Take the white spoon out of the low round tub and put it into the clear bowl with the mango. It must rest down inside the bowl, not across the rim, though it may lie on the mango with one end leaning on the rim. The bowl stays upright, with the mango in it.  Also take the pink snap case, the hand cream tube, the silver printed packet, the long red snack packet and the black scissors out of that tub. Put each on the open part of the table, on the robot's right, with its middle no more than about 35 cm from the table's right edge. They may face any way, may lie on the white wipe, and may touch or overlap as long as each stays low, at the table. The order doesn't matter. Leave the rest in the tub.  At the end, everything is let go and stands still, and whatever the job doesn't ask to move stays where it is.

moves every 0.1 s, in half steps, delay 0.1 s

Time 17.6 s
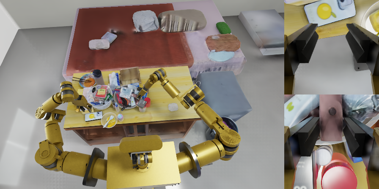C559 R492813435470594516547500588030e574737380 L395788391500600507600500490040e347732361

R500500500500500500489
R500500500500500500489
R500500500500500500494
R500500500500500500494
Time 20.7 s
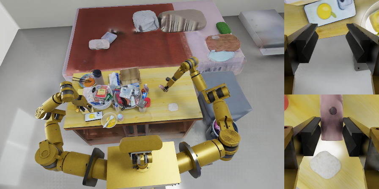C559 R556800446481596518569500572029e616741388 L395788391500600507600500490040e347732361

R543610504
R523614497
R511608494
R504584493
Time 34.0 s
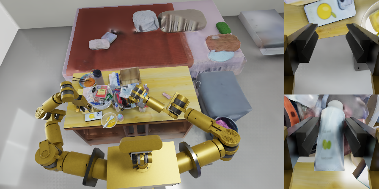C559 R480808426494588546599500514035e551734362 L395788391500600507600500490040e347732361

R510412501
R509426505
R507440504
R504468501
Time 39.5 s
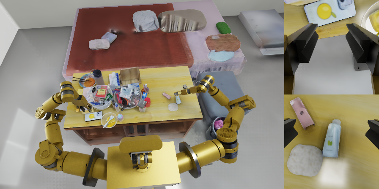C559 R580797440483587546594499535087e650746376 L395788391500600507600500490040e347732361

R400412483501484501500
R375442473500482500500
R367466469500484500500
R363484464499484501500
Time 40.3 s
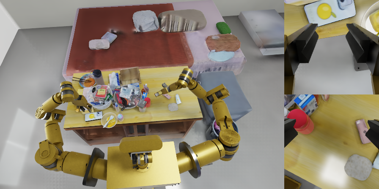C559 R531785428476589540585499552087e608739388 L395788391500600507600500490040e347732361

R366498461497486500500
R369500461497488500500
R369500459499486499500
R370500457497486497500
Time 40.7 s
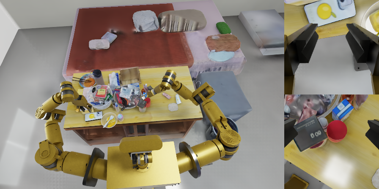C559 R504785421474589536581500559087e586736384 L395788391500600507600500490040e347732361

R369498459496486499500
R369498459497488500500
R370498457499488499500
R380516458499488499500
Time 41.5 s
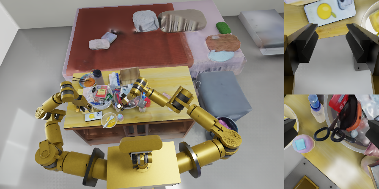C559 R462796410470590531571500570087e554727367 L395788391500600507600500490040e347732361

R503514497
hold
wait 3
R499518499
R496536499
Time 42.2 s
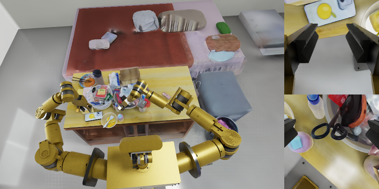C559 R463798409470591530571500570087e554731367 L395788391500600507600500490040e347732361

R496552496
R497562494
R501554496
R501542496
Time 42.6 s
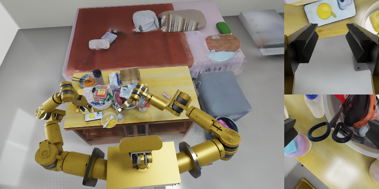C559 R462809409470590531571500570087e555736366 L395788391500600507600500490040e347732361

R501522499
R501508499
hold
hold
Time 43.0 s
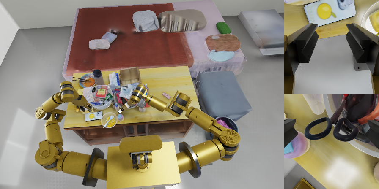C559 R462812409470590531571500570087e555738365 L395788391500600507600500490040e347732361

R500504500500500500493
R501508501500500500493
R501506501499500499486
R500502500499500499486
R500502500500502500486
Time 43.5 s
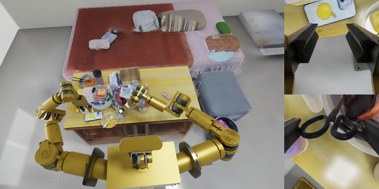C559 R462814410471591530572500570071e555738365 L395788391500600507600500490040e347732361

R499500499501500501486
R500500500500500500486
R501500501500500500486
R499498499500500500493
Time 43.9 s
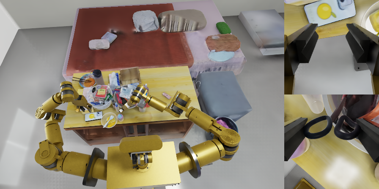C559 R462813409470591530572500570063e555738365 L395788391500600507600500490040e347732361

R500502500500500500493
R499500499500500500493
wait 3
R501490499
R504478496
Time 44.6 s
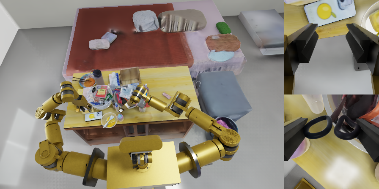C559 R462813409471591530572500570063e555737365 L395788391500600507600500490040e347732361

R507458493
R507438490
R508426491504500504490
R508420494506502505490
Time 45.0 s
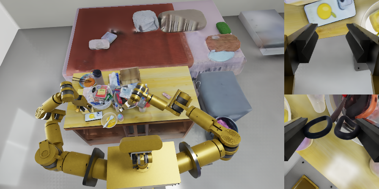C559 R463801406470590531572500570063e556735367 L395788391500600507600500490040e347732361

R511420497512502511490
R508418497519504518490
R508436500517502516490
R506450500513502512490e527494520
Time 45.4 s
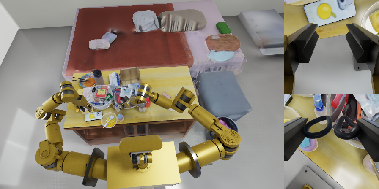C559 R465785405462583540573501568063e561734372 L395788391500600507600500490040e347732361

R504474501509502505490e515488514
R503492506
hold
hold
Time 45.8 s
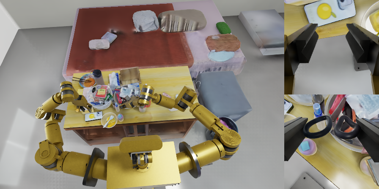C559 R466782406460581544574500567063e564734374 L395788391500600507600500490040e347732361

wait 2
R525500518501502501490
R549500538504506504490
R577502564507510507490
R597508578509510505490
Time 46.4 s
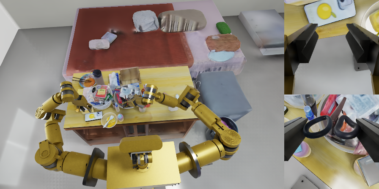C559 R474781413459578548576500565063e574737378 L395788391500600507600500490040e347732361

R609508586511512505490
R609508586510514507490
R610508584510514507490
R610508584510512507490
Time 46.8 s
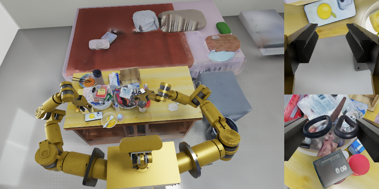C559 R496782430460571557582499558063e595742385 L395788391500600507600500490040e347732361

R610508584510512507490
R616512587511516505490
R611518583511514505490
R610524582511514505490
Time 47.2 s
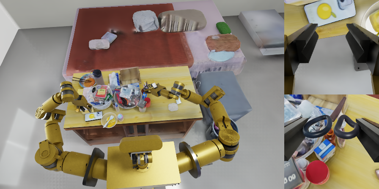C559 R517783447461564566586500551063e617747385 L395788391500600507600500490040e347732361

R611534580513516507490
R608542577514516505490
R608552575514518505490
R603558572516518507490
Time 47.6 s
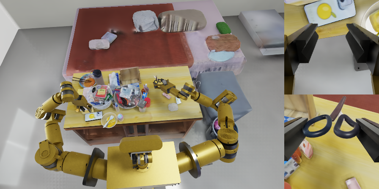C559 R538789464466553578591500540063e635754379 L395788391500600507600500490040e347732361

R600566569516516504490
R600572566516516504490
R585590556513516504490
R573608545511514502490
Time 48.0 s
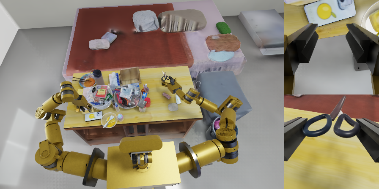C559 R557801480473539588596500529064e645763370 L395788391500600507600500490040e347732361

R542620520504506501490
R516628501
R504602496e472554465
R503574494e474544472
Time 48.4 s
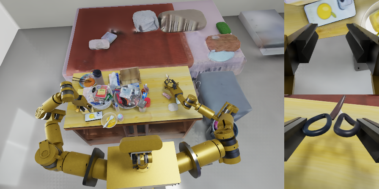C559 R563824484476537590596499527065e643773362 L395788391500600507600500490040e347732361

R500542494
R500516497
hold
hold
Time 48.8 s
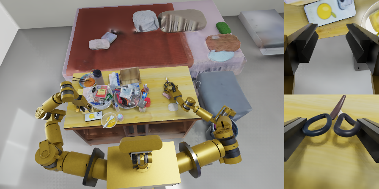C559 R563829482475538589596500527065e641777359 L395788391500600507600500490040e347732361

hold
R500500500500502500516
R500500500500502500516
R499500499500500500513
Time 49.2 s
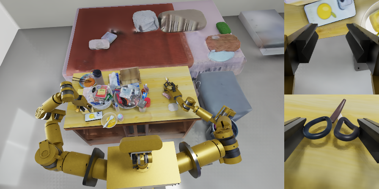C559 R563828483476537589596500526071e641777359 L395788391500600507600500490040e347732361

hold
hold
hold
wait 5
R504478484 L530492520503496500486
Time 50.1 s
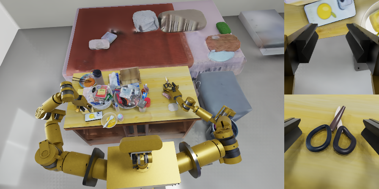C559 R563828483476537589596500526078e642776360 L395788391500600507600500490040e349732362

R508456469 L559486539504490498486
R521432457501492487500 L586478554506486500491
R534418452502486474500 L601474565507484501500
R541420468503482465500 L607474568507484501500
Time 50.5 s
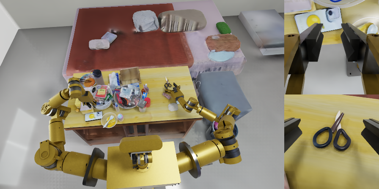C559 R566816474475540588595491531078e650769361 L410784402500599511600500502025e361727368

R542428482503480459500 L608474566508484500500
R546434486503480459500 L605478572508484500500
R542432487504480460500 L599484579507482498500
R545434487504480457500 L585498588510480495500
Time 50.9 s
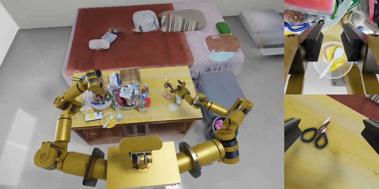C559 R574804468475547584581463545078e662751365 L431780419499599516599499516025e382720373

R541434483503480459500 L574510597510478493500
R538438489505484466500 L551538592508482494500
R532446492503486470500 L536558584508484494500
R517470497501492484500 L518570550503490497500
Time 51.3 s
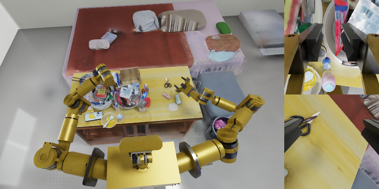C559 R582794464477553582560441555078e667739365 L443786440501597524595491530025e396718373

R504484504 L503574523
Re500486503 L500544506
Re499488504 L499514499
R499496501
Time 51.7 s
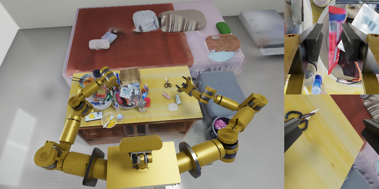C559 R583792464477554581558440555078e668736365 L444796443501597524595491531025e399723373

hold
hold
hold
hold
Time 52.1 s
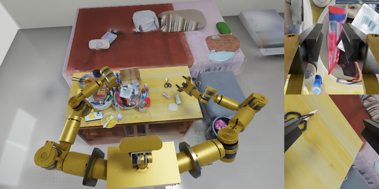C559 R582792464477553582558440555078e668735365 L444796443501597524595491531025e399723373

hold
hold
L502516504
L500532508
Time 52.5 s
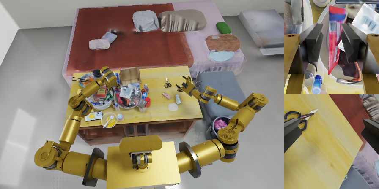C559 R583792464477553582558440555078e668735365 L444797443501597525595491531025e400724373

L500550508
L500558511
L500550508
L500540506
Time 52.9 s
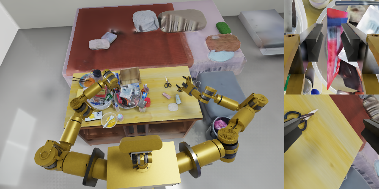C559 R583792464477553582558440555078e668735365 L444807446501597524595491531026e401727372

L500522500
L499506499
hold
hold
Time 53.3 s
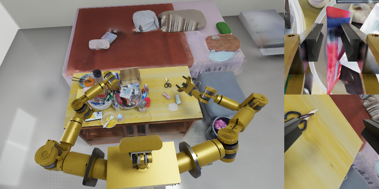C559 R583792464477553582558440555078e668735365 L444809446501597524595491531026e402729372

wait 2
L500500497500500500474
L500498497500500500474
L501498499500500500484
L500500500500500500489
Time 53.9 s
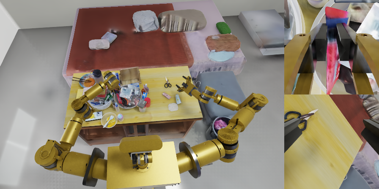C559 R583792464477553582558440555078e668735365 L445809446501597525595491531012e402729372

L499500499500500500489
L499500499500500500489
hold
hold
hold
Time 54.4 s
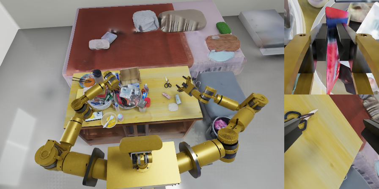C559 R583792464477553582558440555078e668735365 L445809446501597525595491531012e401729372

hold
L499488499
L496476499
L487452499
L480430498501500499491
L497418494501500499492
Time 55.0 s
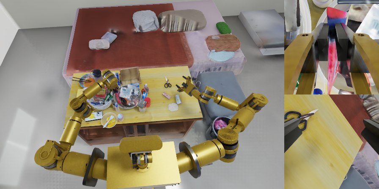C559 R583792464477553582558440555078e668735365 L442801444501597524595492531008e400725372

L512414490500500500492
L520426491
L521438492
L511466497
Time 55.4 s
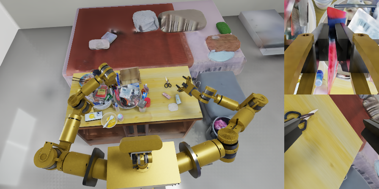C559 R583792464477553582558440555078e668735365 L444786442501597523595492532008e401717373

L504488501
hold
hold
L532498495501498496493
L563496488503498491493
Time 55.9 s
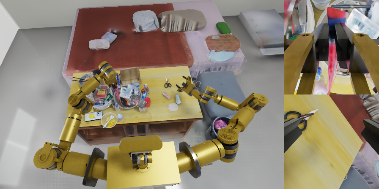C559 R583792464477553582558440555078e668735365 L446784442502597524594490533008e404715372

L596494480504498487493
L618494474504496484493
L626496471505498483493
L628498469505498483493
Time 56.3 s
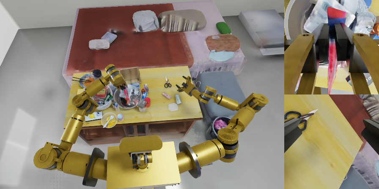C559 R583792464477553582558440555078e668735365 L470783438512595528591478535008e410716371

L625504467505498480493
L626508462506496479493
L622514458506496479493
L623518457505498477493
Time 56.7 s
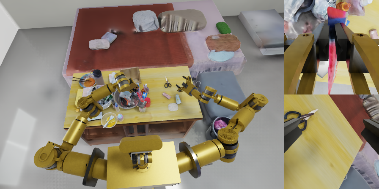C559 R583792464477553582558440555078e668735365 L497784431526591533584462538007e417721369

L622524453506498476493
L619528450506496476493
L617536448506496476493e519546485
L616540450508496474493e521546484
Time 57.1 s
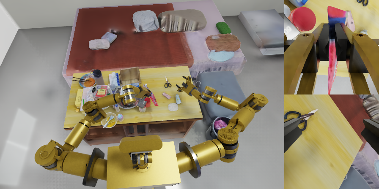C559 R583792464477553582558440555078e668735365 L523788422542582540573444539007e422732366

L606556457509498476494
L601572463508498477494
L586596473505498480494
L570614484505500483494
